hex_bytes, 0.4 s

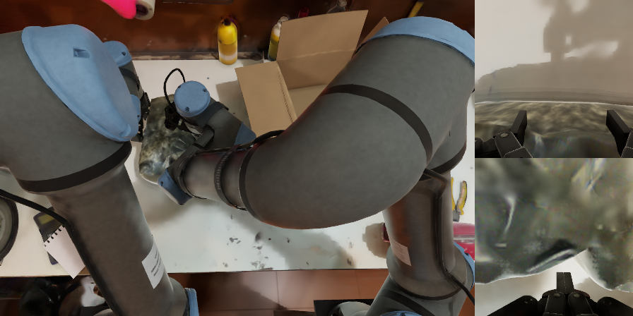R -73 818 460, 4 97 22, 34 -22 92, 1. L -276 824 497, -2 100 -3, 9 4 100, 76. Camera 908, 1 90 44, 100 -2 0

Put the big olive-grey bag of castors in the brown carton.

82E7F47F4800800800FE17D77F680280080080020A
